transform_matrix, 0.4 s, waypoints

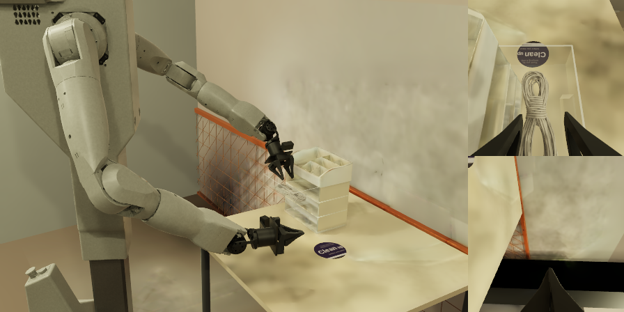R 650 -271 194, 98 17 0, 0 1 100, 0. L 679 141 213, 30 -68 -67, -92 -40 0, 44. Base. Camera 352 -1609 943, 6 94 -34, 100 -7 0
right matrix: -0.175 -0.001 0.985 0.650 0.985 0.007 0.175 -0.271 -0.007 1.000 -0.001 0.194; gripper: 0.000
left matrix: 0.267 -0.917 0.295 0.679 -0.615 -0.398 -0.681 0.141 0.742 0.000 -0.670 0.213; gripper: 0.044
base: 0.000 0.000 0.000

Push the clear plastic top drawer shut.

right matrix: -0.211 0.002 0.978 0.643 0.978 0.006 0.211 -0.223 -0.006 1.000 -0.003 0.189
left matrix: 0.268 -0.917 0.295 0.666 -0.614 -0.399 -0.681 0.158 0.742 0.001 -0.670 0.239; gripper: 0.045
base: 0.000 0.000 0.001
